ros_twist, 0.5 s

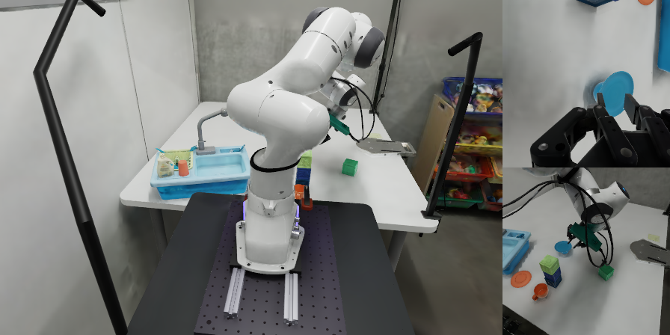R 614 -115 116, -10 54 -84, -8 83 55, 32. Camera -662 -32 725, 86 11 -50, 13 -99 0

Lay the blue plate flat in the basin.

twist: {linear: {x: 0.015, y: 0.001, z: -0.046}, angular: {x: 0.12, y: 0.01, z: 0.03}}
gripper: {position: 0.032}
